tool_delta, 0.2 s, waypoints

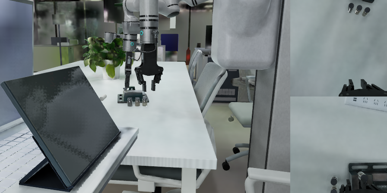R -76 198 1139, -8 100 0, -10 0 100, 31. L 12 158 856, 0 100 0, 94 0 33, 25. Camera 283, 0 22 98, 100 0 0

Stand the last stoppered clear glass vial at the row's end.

R503516501500500501501 L500500500500500500501
